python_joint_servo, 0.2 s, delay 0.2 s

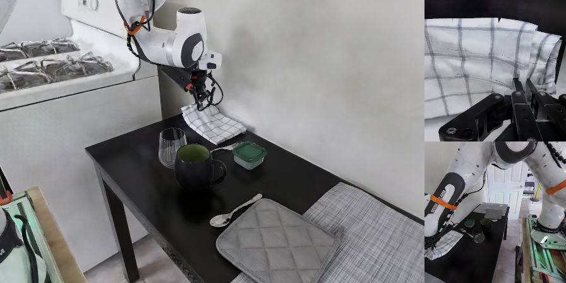R joints 15 44 10 -94 -7 153 29, 684 317 75, 22 17 -96, 3 98 18, 9. Camera 103 -429 507, 56 64 -54, 76 -65 2
arm.servo_j([0.265, 0.770, 0.173, -1.644, -0.118, 2.677, 0.514])
arm.gripper.move(0.009)

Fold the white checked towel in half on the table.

arm.servo_j([0.194, 0.748, 0.231, -1.675, -0.061, 2.698, 0.445])
arm.gripper.move(0.000)
